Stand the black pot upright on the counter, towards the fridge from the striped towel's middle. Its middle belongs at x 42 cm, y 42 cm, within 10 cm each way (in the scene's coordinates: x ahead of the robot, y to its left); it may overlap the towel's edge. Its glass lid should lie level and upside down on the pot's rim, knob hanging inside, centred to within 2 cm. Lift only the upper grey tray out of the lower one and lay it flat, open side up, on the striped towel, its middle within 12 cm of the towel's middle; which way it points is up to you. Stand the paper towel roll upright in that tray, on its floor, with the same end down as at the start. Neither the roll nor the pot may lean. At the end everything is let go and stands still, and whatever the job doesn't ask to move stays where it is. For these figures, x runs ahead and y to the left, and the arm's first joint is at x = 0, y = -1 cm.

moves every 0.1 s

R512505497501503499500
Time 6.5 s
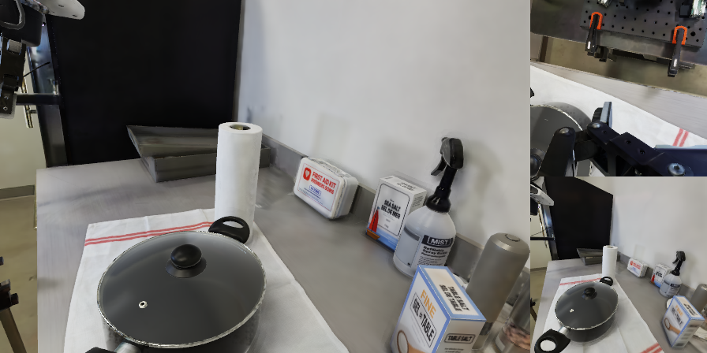C523 R405537365492594468430517569087e335434302

R524509495503506498500
R538514491504509497500
R546518488505510497500
R548520487505511497500
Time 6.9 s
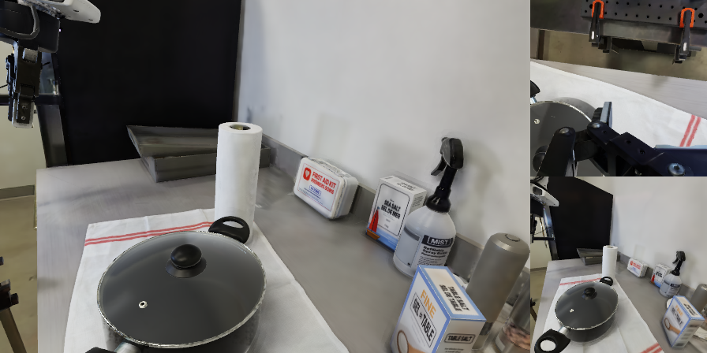C523 R414540363492596473436516575087e337433305

R548521487505511497500
R548520488505510497500
R548519489504510497500
R549518489504510497500
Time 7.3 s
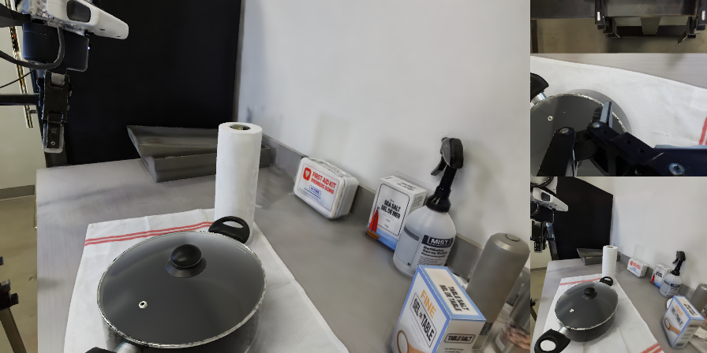C523 R427546360492598479445513583087e344431309

R550518490504510496500
R551518490504510496500
R538513493503507497500
R538513493503508498500
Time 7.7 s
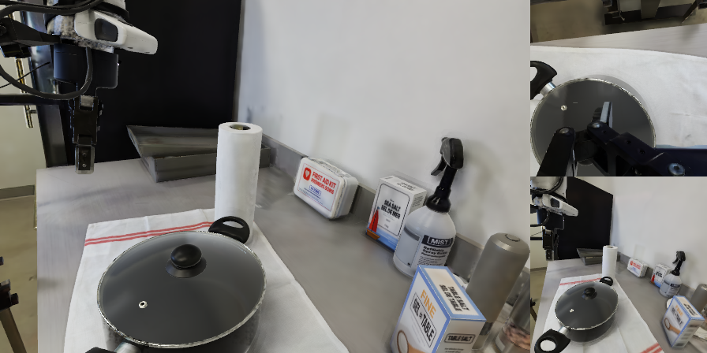C523 R440550357493599485454510588087e352430313

R540514493503508497500
R546515491504510497500
R549518489504511497500
R551519489504511497500
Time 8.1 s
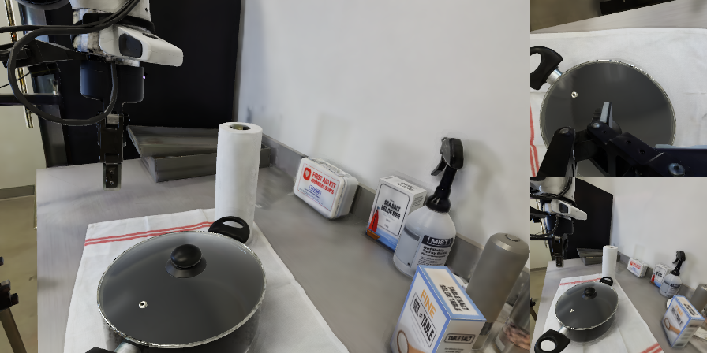C523 R452554354495599490462508592087e361430316

R551520490505512497500
R537515494504509498500
R536514496504509498500
R534512497504508498500
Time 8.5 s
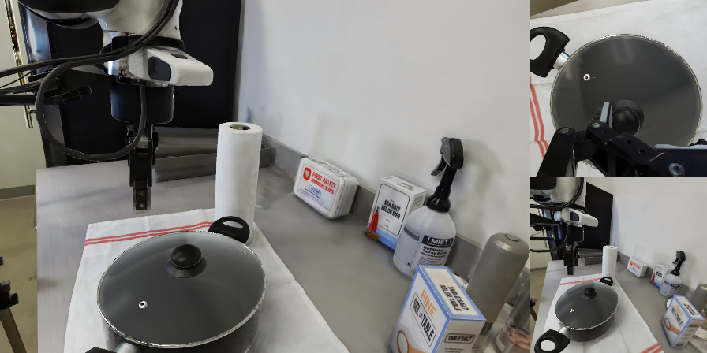C523 R463559351497600493470505595087e370431318

R534511497504508498500
R531511496504508498500
R526510497504507499500
R522509498503506499500
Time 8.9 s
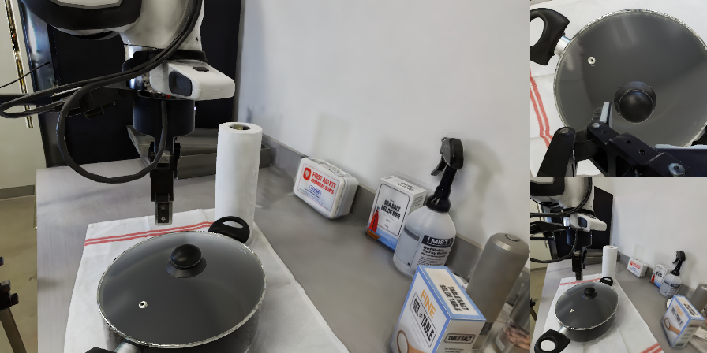C523 R471561350498600497476503597087e377432320

R518507499503505499500
R516506499502504499500
R514505499502503499500
R513505499502503499500
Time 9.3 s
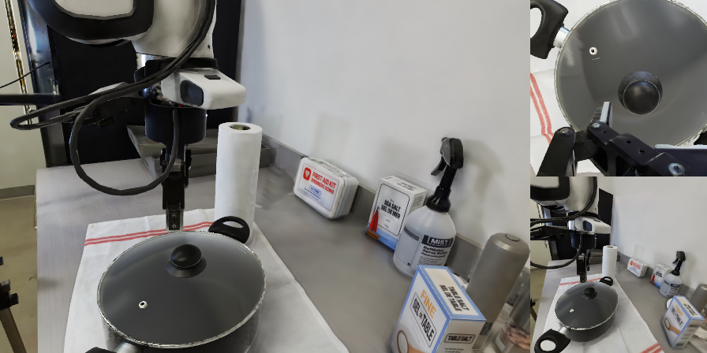C523 R475563349499600498479502598087e380433321

R513504499503503499500
R513504499503503499500
R510503499502503499500
R507503499
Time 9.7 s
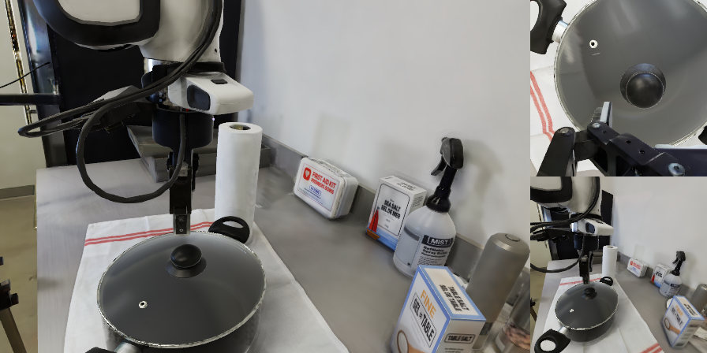C523 R477564349499600499481501598087e382434321

R505502500
R503501500
R503501500
R503501500
R502501500
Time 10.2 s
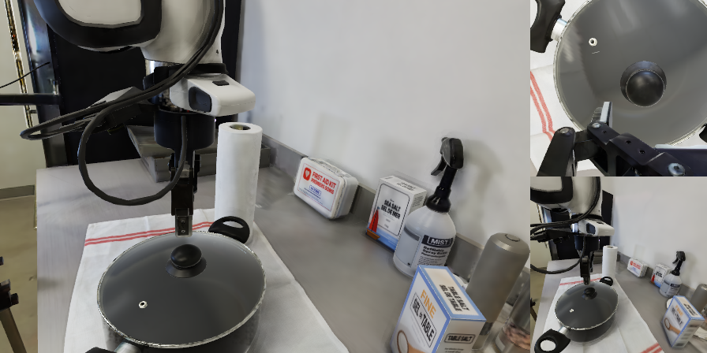C523 R478564349500600499482501598087e382434321

hold
hold
hold
hold
hold
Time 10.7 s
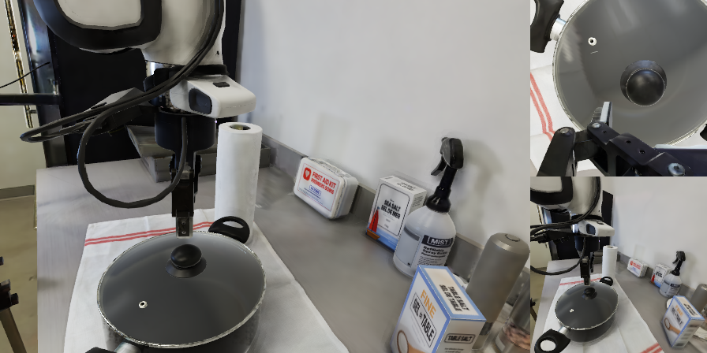C523 R478564349500600500483500599087e383434321

R501510498500499500487
R501520496500499500487
R500529495500499500486
R499534495500499501495
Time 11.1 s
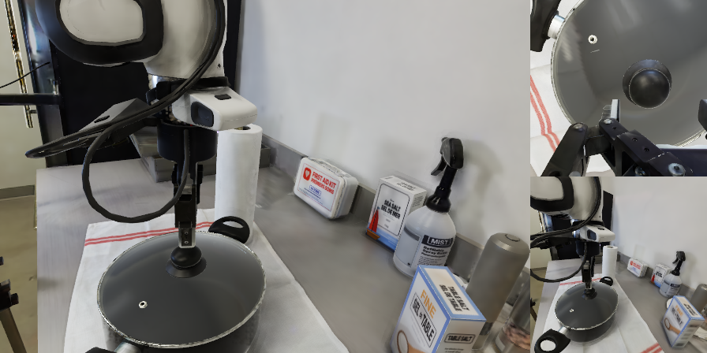C523 R479569348500600500483500599071e386435322

R498534497
R497531498
R497520499
R497511500
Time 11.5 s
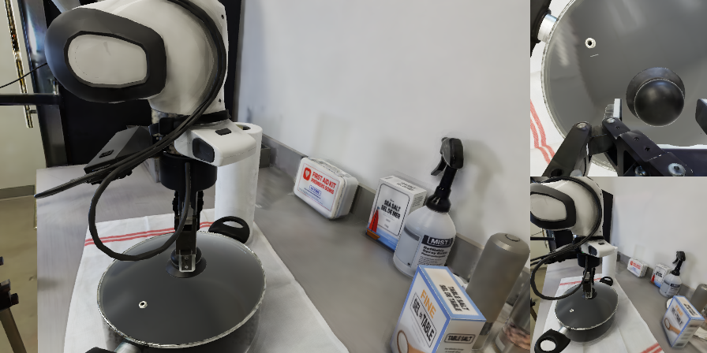C523 R479578348499600500483500599070e391438324

R497503500500499500492
R498499500501499499492
R498498500501499499494
R497499500
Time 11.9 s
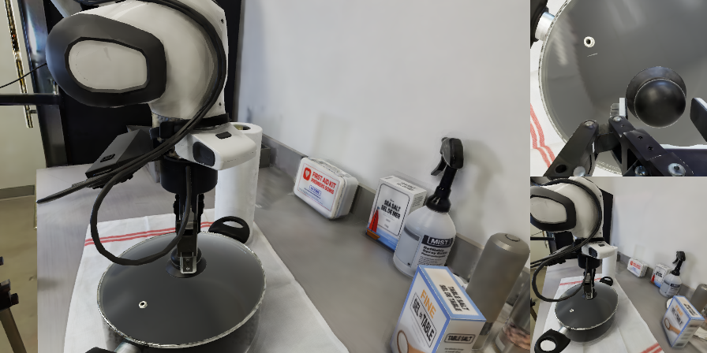C523 R479578348500600500483500599061e392438324

R496499499
R496499499
R496498499
R497498500
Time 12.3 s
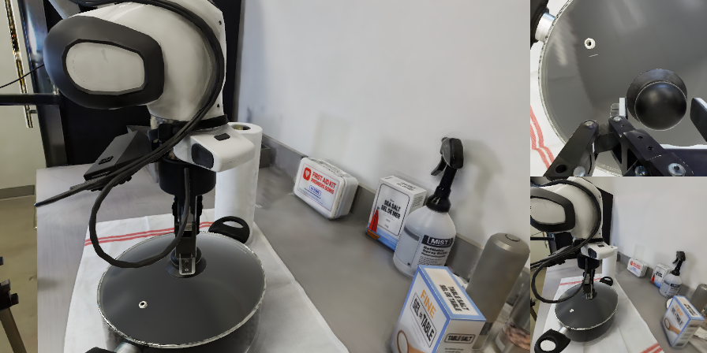C523 R479579348500600500482500598061e392438324

R498497500
R498497500
R499498500500500500460
R499499500500500500460
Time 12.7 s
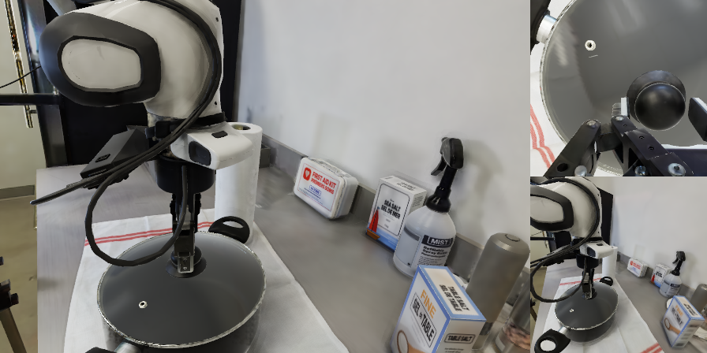C523 R478578348500600500482500598053e391437324

R500500500500500500460
R500501500499500501460
R500501500499500501460
R500501500499500501460
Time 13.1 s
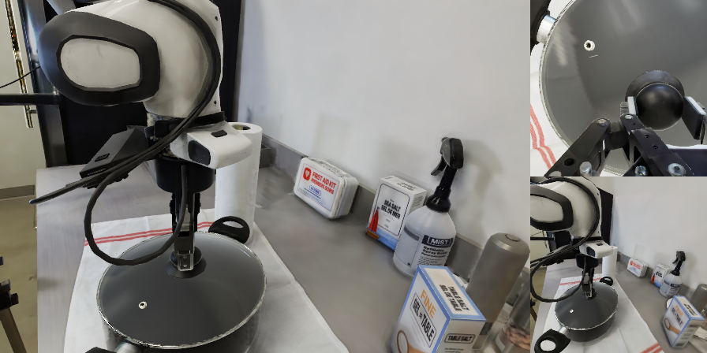C523 R478578348500600501482499598046e391437324

R500501500499500501460
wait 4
R500496500
R500492500
R500485500
R501477501
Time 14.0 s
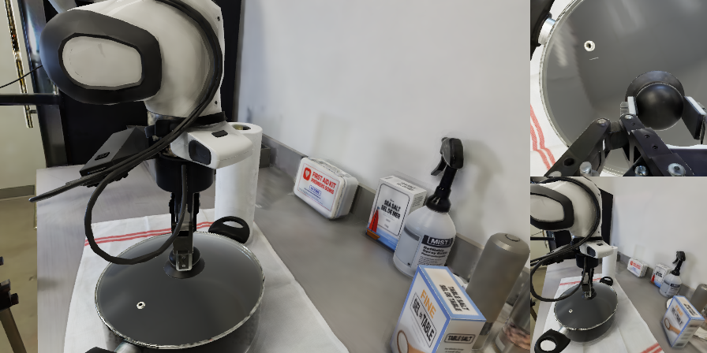C523 R478577348499600500482500598046e391437324

R502466501
R503455501
R503459502
R503467502501501497490
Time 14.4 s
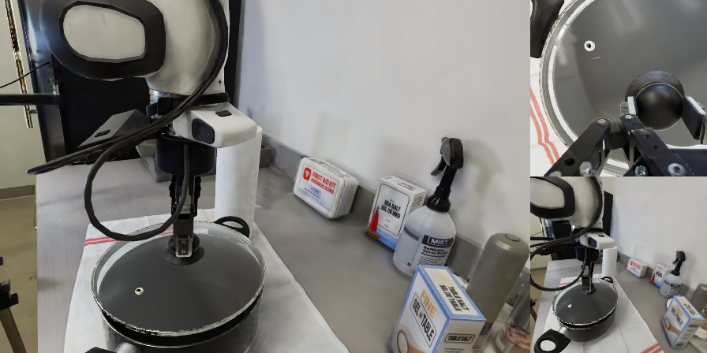C523 R478571347498600500481500598046e387436323

R503478502501501497490
R502485501
R501489501
R501489501
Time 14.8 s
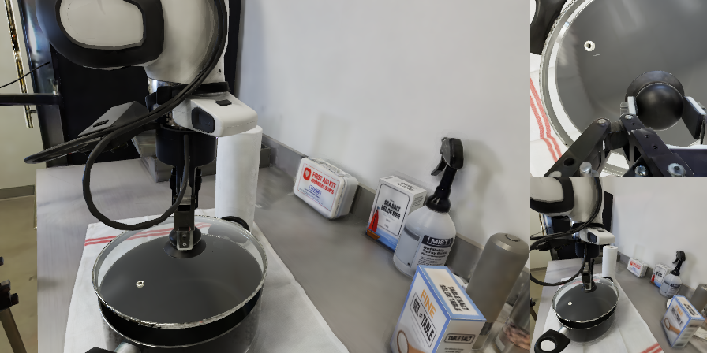C523 R478568348498600500481500598046e385435322

R501489501
R500491501
R499494501
R499498500
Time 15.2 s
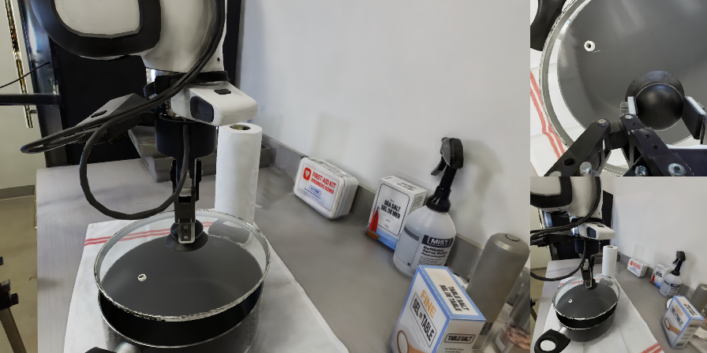C523 R478566348500600501482499598046e384434321

hold
R500502501
R500502501
hold
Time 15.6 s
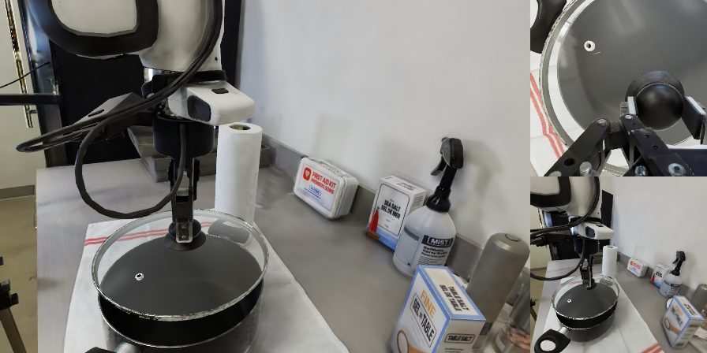C523 R478566348500600500482499598046e383434321

R502501500
R502501500
R502501500
R502501500
R502501500
R491501508500495500490
R480501516500489500490
R469501525500484500490
R461499530500480500490
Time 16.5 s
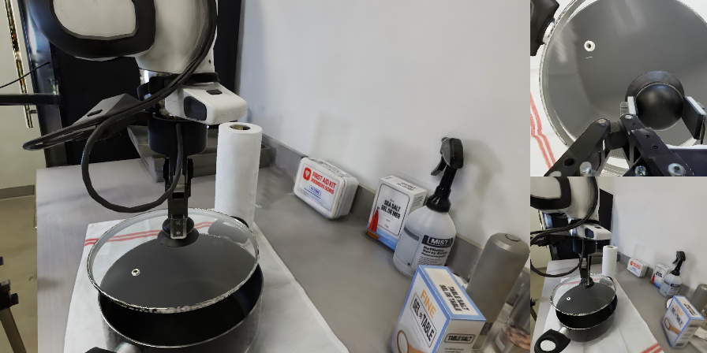C523 R473567352498600499474500597046e382434322

R462497528501480499490
R461496526501479498490
R461495525502478498490
R464496522502479498490
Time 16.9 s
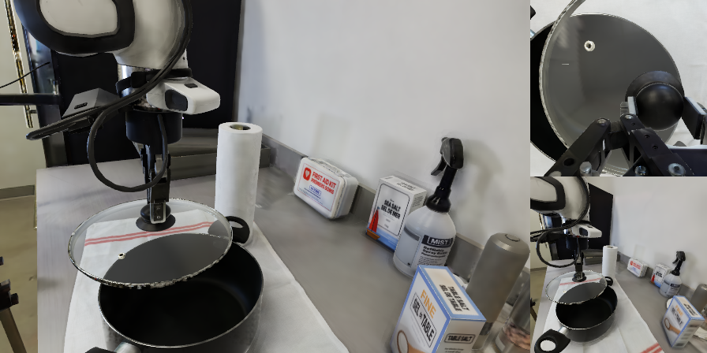C523 R462567361497600498457500590046e376432322

R463496524502479498490
R463496526502478498490
R466496525502480497490
R465496526503479497490
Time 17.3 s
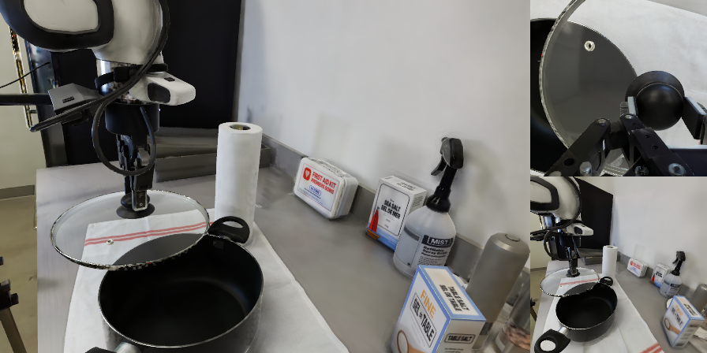C523 R451567369497600498441500581046e371431322

R464496527503478497490
R466496525503480498490
R465496526503479498490
R464496528503479498490
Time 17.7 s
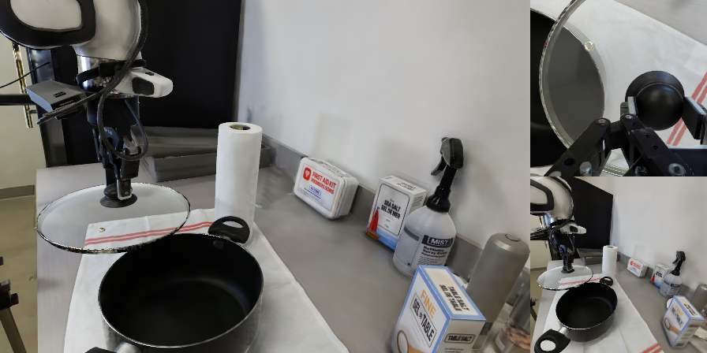C523 R441567376498600497427501568046e367430321

R466497527503480499490
R465500528504480499490
R464503529504480499490
R467504527504481499490
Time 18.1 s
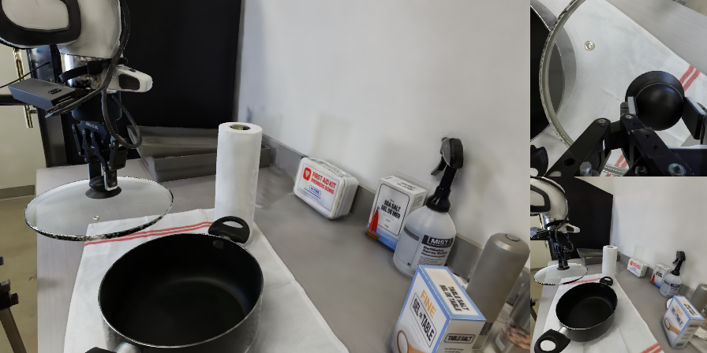C523 R430568384499600496416501553046e364430322

R473517522504484499490
R480528518504487500490
R485538514504490500490
R491548510503493501490
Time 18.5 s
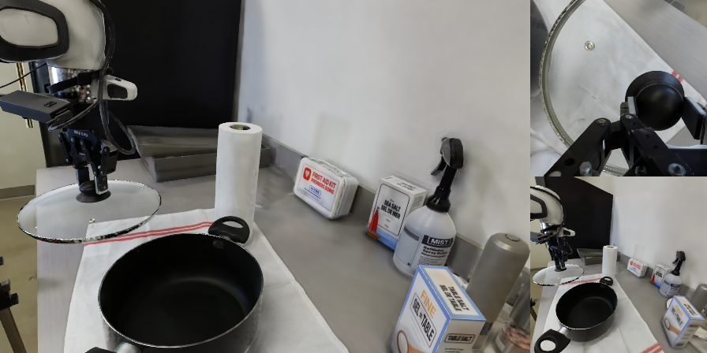C523 R423574388500600498410501544046e366431325

R497553508502495501490
R500552507502496500490
R503542506502498500490
R505536505
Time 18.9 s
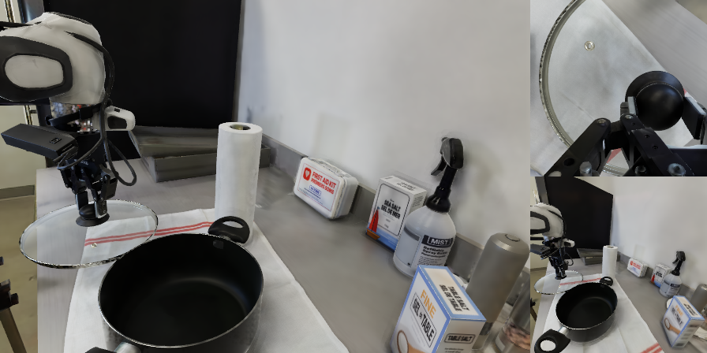C523 R421588389499600498408500540046e377434333

R506530504
R508525505
R507522505
R506518506
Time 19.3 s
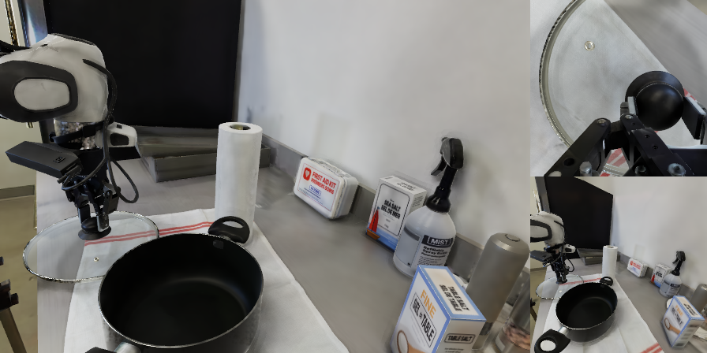C523 R422595389499600498408500540046e383437337

R505516506
R504514506
R503513506
R503513506
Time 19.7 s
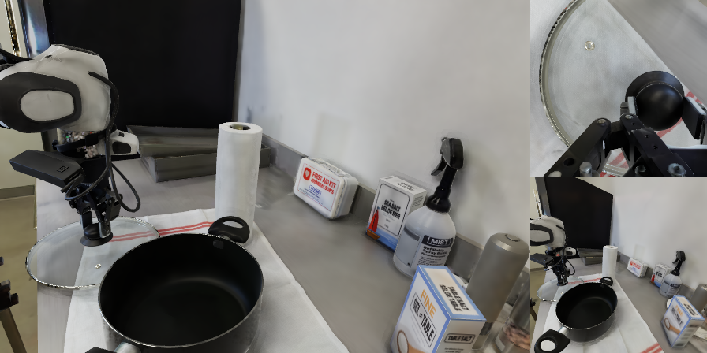C523 R422598389499600498408500540046e386439339

R502513506
R502510506
R502507505
R502505505
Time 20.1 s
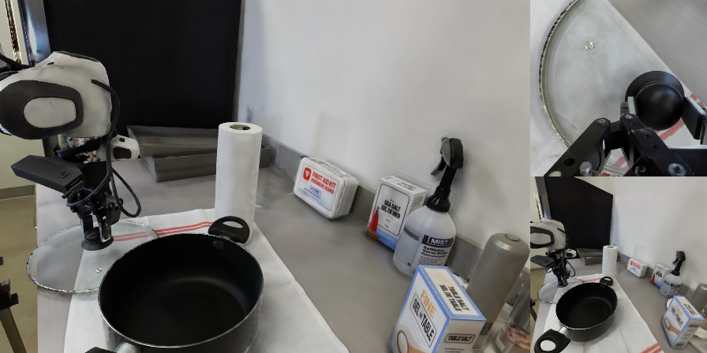C523 R422601389499600498408500540046e388440341

R503503505
R503502505
R502502505502500499524
R501502504501500499523
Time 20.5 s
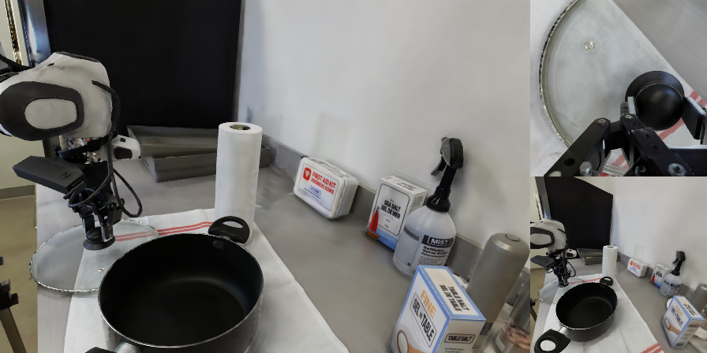C523 R423601390500600499409500540049e388440341

R501502502501500500523
R499502500500500500517
R498503498500500501508
R497504497
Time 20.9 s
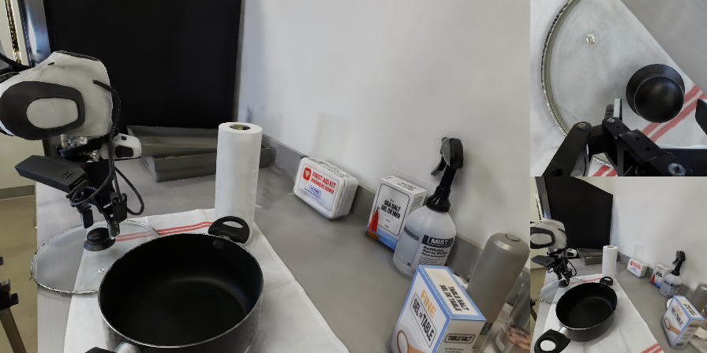C523 R423600391500600500408500540069e388440342

R497504497
R498503497
R498502498
hold
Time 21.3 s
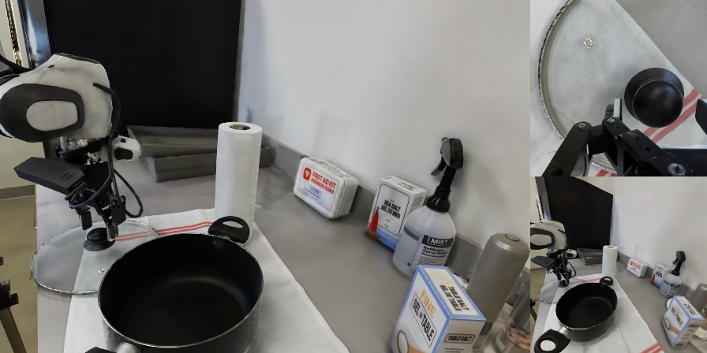C523 R423601390500600500408500540069e389441342

hold
hold
hold
hold
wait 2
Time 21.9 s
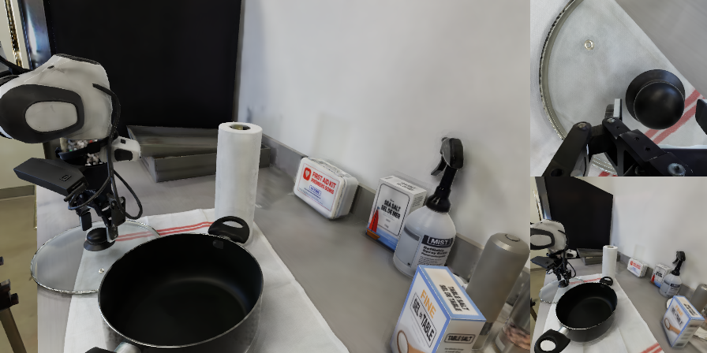C523 R423601390500600500409500541069e389441342

hold
R500485500
R500472500
R508456496499497500500
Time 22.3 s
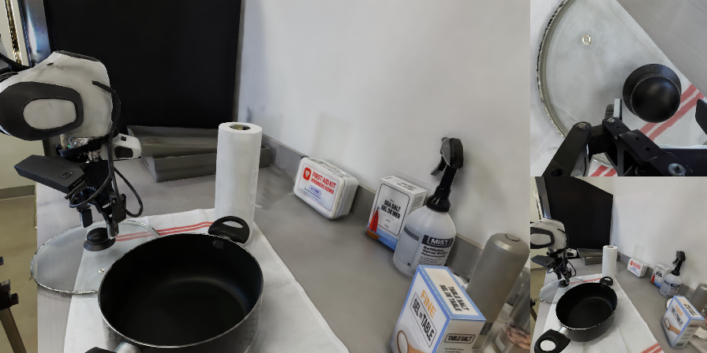C523 R423599391499600502409499541069e388440340

R515444490498495500500
R527450483498492499495
R535461479498490499495
R540474478498488500500
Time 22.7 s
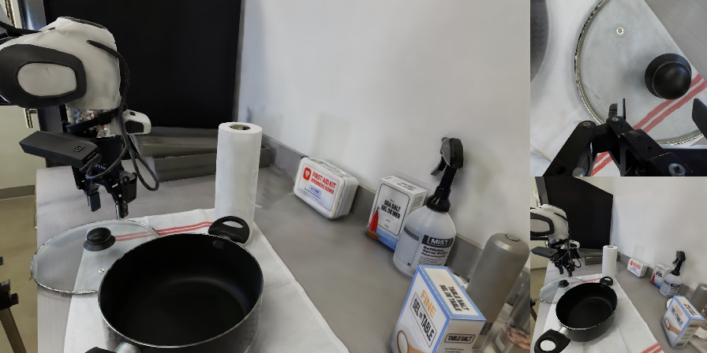C523 R431587388501600502406500534064e380435332

R543485479498487501500
R546490480498487501500
R548493481498487502500
R535497487497490502500
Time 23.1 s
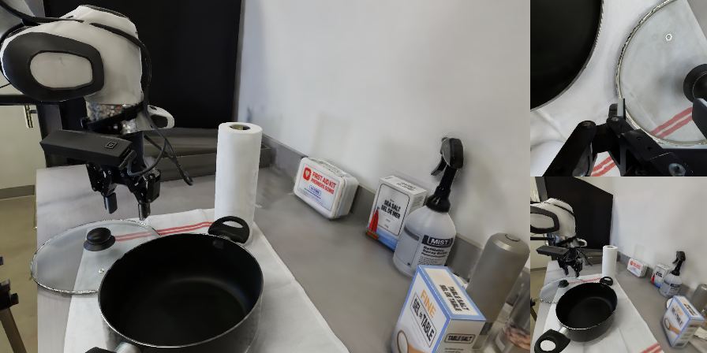C523 R444583382502600502402501522064e381435330

R535499489497490502493
R537500489497489502493
R544499486498487502495
R537499487497490502500
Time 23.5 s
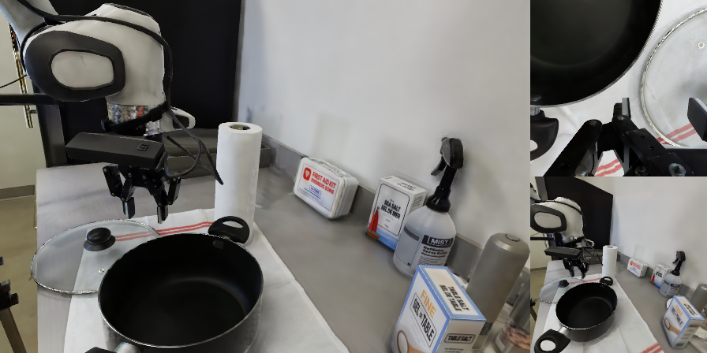C523 R454582379502600502401501512057e385436330

R539500485497490502500
R540500485497489502500
R545499484497488502500
R537500487497491502500
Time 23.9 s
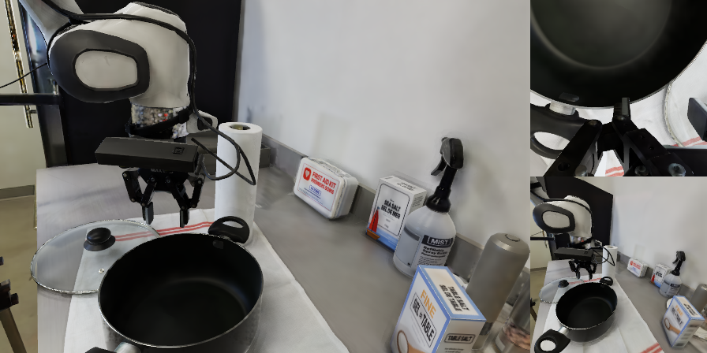C523 R464581375502600502400502502057e390438329

R539500486497490502492
R541500485497489502492
R546500483497487502495
R537500485497490502500
